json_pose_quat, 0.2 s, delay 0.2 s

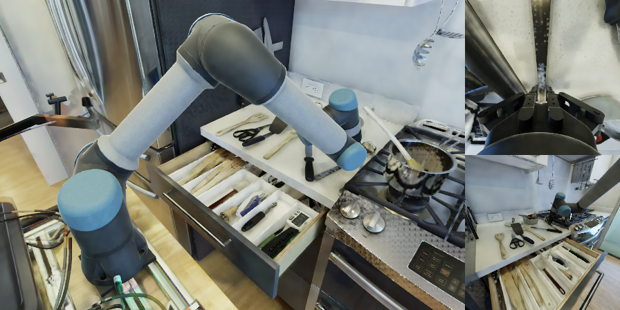R 800 -205 24, 44 -10 -89, 23 97 0, 16. Camera -70 -500 618, 56 60 -58, 72 -69 -2
{"arm": {"position": [0.800, -0.205, 0.024], "rotation": [0.231, 0.115, 0.966, -0.027], "gripper": 0.016}}

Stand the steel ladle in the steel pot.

{"arm": {"position": [0.800, -0.206, 0.029], "rotation": [0.232, 0.115, 0.966, -0.027], "gripper": 0.000}}
